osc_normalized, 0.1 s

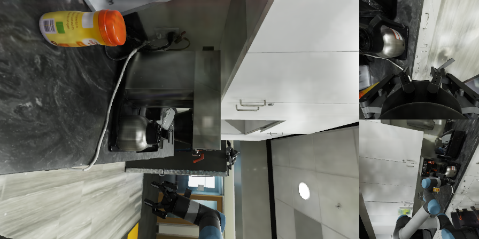R 441 -150 171, 26 21 -94, -68 -65 -34, 64. Camera 186 550 342, 69 -72 -9, 7 -5 100

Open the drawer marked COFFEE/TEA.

[0.087, -0.116, -0.114, 0.047, -0.057, -0.022, -0.26]
